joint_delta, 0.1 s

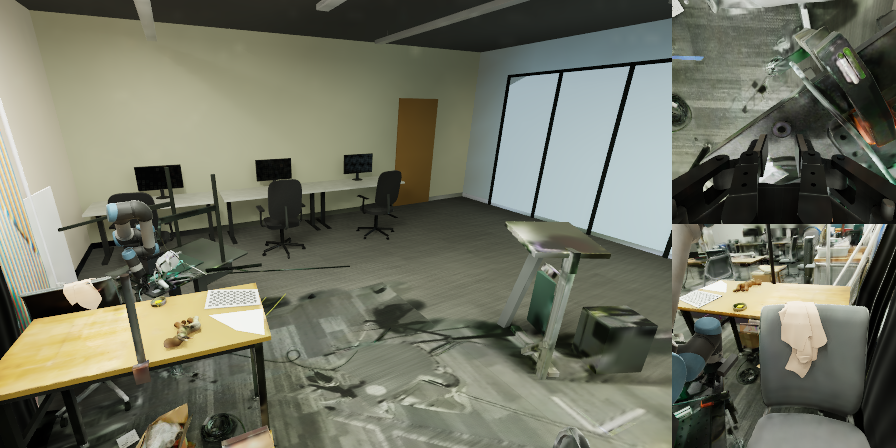R joints -293 -139 -156 28 104 102, 175 214 -129, -20 14 -97, -58 -82 0, 25. Camera 1218 2457 1076, -80 -50 -33, -53 85 0

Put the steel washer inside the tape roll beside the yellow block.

R499491503504500498501
